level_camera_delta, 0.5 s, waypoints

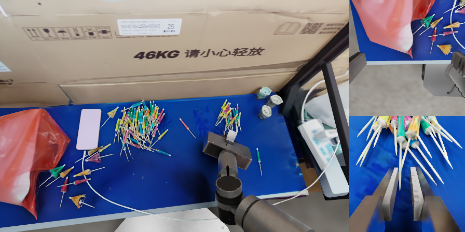R 247 748 244, 24 68 69, 93 4 -37, 11. L -398 493 75, -1 100 2, 99 0 11, 78. Camera 772, 7 92 38, 100 -8 0

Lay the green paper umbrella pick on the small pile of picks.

R498500500502500504499 L500500500
